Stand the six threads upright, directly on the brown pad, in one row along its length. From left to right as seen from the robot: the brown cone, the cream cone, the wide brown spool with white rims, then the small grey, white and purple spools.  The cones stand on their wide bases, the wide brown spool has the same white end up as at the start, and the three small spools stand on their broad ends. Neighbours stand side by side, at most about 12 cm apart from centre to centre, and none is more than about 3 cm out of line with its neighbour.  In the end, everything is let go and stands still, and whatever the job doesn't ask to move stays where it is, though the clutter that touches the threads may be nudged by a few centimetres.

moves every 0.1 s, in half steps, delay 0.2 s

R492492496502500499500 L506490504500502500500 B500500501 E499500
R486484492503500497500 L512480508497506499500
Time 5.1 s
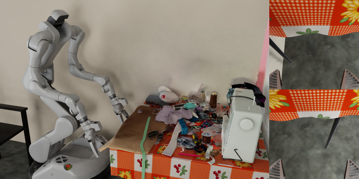C521 R444760639547587484465502406119e336653689 L482762743545587481465498406119e378653797 E500539

R457458482510498492500 L528444519493516494500
R435434475517496489500 L541416532493524492500
R415422467515494488500 L538394527490522484500
R413418472512490487500 L527380509488520479500
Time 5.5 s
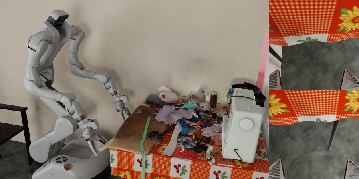C521 R440753637552585490466509406119e330653687 L486754744545585474458495410119e379652803 E500539

R406420475508486488500 L514376497489508476500
R407416474505484490500 L514374497490496474500
R405416480501482491500 L523376504491488476500
R405416484498480490500 L533376515494482477500
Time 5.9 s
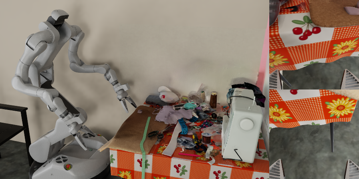C521 R422732629561579501476521405119e308646679 L493725746557573463449496414119e374648814 E500539

R402416487497478492500 L544382526497482480500
R400416488496478495500 L549390535498482484500
R400416490494476496500 L538426527498486490500
R399418492492476496500 L524454513498492494500
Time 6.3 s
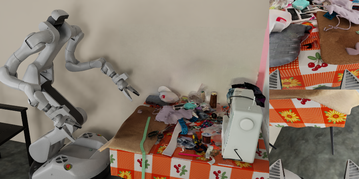C521 R405716624566575508489520403119e292635675 L501704750570564468459500409119e367648812 E500539

R399418492492476496500 L509482507
R400418494493476498500 L504492505
R404420493491478499500
R405422492491480499500
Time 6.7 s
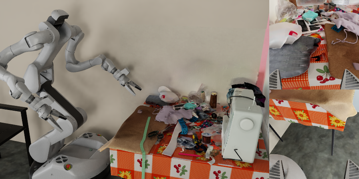C521 R386697621567573515507514401119e278620674 L505696753574561471463500407119e367649810 E500539

R433448497494486500500
R461474499498492501500e473442491
R483488500e481456488
R489500500
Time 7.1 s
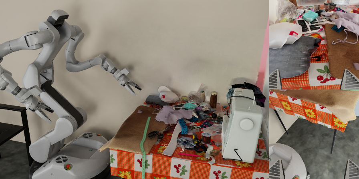C521 R371684619565573519519508402119e271610675 L505696753574561471463500407119e367649810 E500539

hold
hold
hold
B505500501
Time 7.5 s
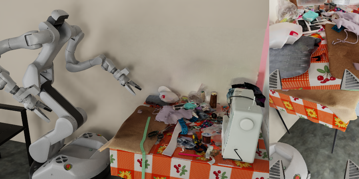C521 R369683619565574520520509402119e270605673 L505696753574561471463501407119e368649810 E500539

B510500501
B515500501
B519500501
B521500501
B521500501
B522500501
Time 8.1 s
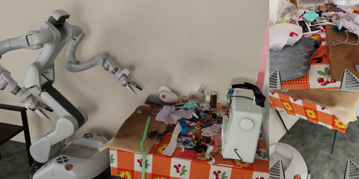C521 R373683618565574520520509402119e272605672 L508695752574561471464501407119e370649809 E500539

B522500501
B522500502
B522500502
B522500501
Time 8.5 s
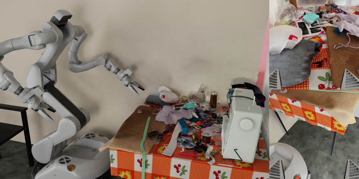C521 R377683617565574520520509402119e277605670 L513695751574561471464501407119e375649807 E500539

B522501501
B522501501
B522501501
B522501501
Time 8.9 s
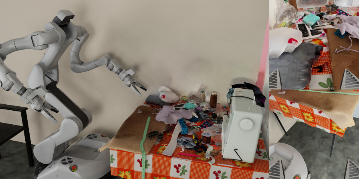C521 R382683615565574520521509403119e282605668 L517695749574561472464501407119e379649805 E500539

B522501501
B522501501
B522501502
B522501502
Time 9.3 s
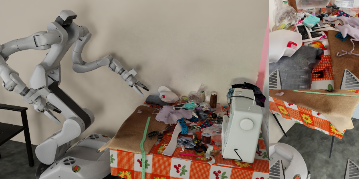C521 R387683613565574520521509403119e287605667 L522695748574561472464501407119e384649804 E500539

B522501501
B522501501
B522501501
B522501501
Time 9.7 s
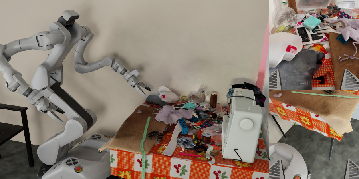C521 R391683612565574520521509403119e291605665 L526695746574561472464501407119e388649802 E500539

B522501501
B522501501
B522501501
B522501502
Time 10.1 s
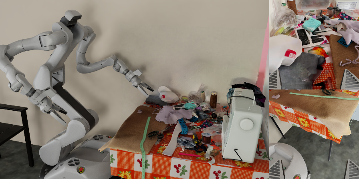C521 R397683610565574520521509403119e296605663 L531695745574561472464501407119e393649800 E500539

B522501502
B522501501
B522501501
B522501501
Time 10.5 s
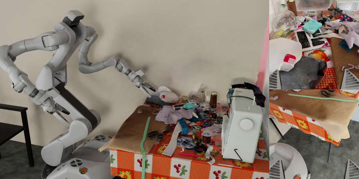C521 R402683608565574521521509403119e301605661 L536695743574561472465501406119e397649799 E500539

B522501501
B522502501
B522502501
B522502502
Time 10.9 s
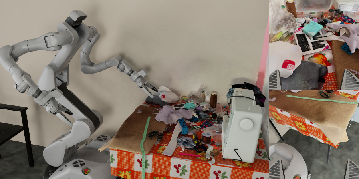C521 R406683607565574521521508403119e305605659 L540695742575561472465501406119e401649797 E500539

B522501502
B522501501
B522501501
B522501501
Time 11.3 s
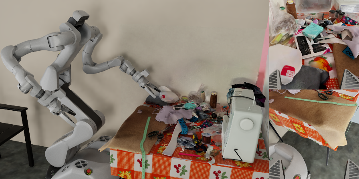C521 R411683605564574521522508403119e310605657 L545695741575561472465501406119e406649795 E500539

B522501501
B522501501
B522501502
B522501501
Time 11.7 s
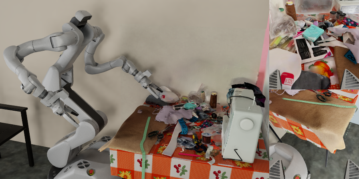C521 R415683604564574521522508403119e314605656 L549695739575561472465501406119e410649794 E500539

B522501501
B522501501
B522501502
B522501502
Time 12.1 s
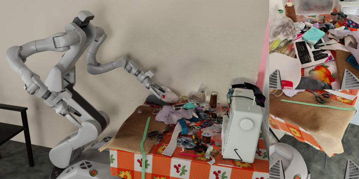C521 R421683602564574521522508403119e320605654 L554695738575561473465501406119e415649792 E500539

B522501501
B522501501
B522502501
B522502501
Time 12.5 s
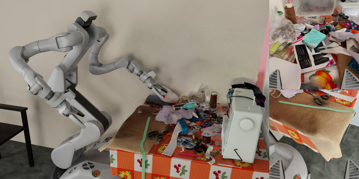C521 R425683600564574521522508403119e324605652 L558695737575561473465501406119e419649791 E500539

B522502501
B522501501
B522501501
B522501502
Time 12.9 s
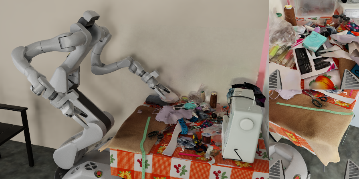C521 R431683599564574521522508403119e329605650 L563695735575561473465501406119e424649789 E500539

B522501502
B522501502
B522501501
B522501501
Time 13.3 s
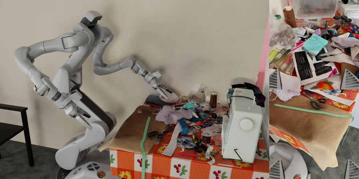C521 R435683597564574521522508403119e334605649 L567695734575561473466501406119e428649788 E500539

B522501501
B522501501
B522501501
B522501501
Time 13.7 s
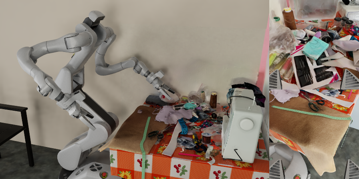C521 R440683596564574521523508403119e339605647 L573695733575561473466501406119e434649786 E500539

B522501501
B522501501
B522502502
B522502502
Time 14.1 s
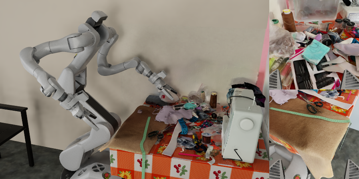C521 R445683594564574521523508403119e343605645 L577695731575561473466501406119e438649784 E500539

B522502501
B522501501
B522501501
B522501501
